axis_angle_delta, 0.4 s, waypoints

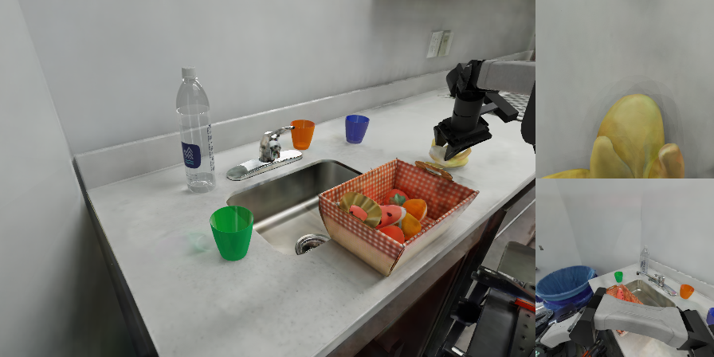R 429 -389 48, 11 -48 -87, -86 40 -33, 39. Camera 87 469 418, 69 -51 -50, -59 -81 1

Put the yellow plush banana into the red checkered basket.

position: -2.6 6.2 13.6; rotation: 0.00 -0.95 0.30 6.7; gripper: 3.2
